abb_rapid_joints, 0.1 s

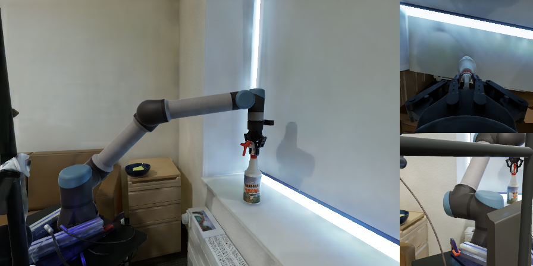R joints -241 -45 36 -81 -90 -25, 505 -620 310, 0 0 -100, -57 -82 0, 30. Camera -476 -811 530, 89 44 -14, 45 -89 1
MoveAbsJ [-240.6,-44.9,36.2,-81.3,-89.9,-25.5], vmax, fine, tool0;
g_MoveTo 30.4;

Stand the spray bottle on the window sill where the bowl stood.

MoveAbsJ [-240.5,-44.8,35.8,-81.0,-89.9,-25.5], vmax, fine, tool0;
g_MoveTo 70.3;
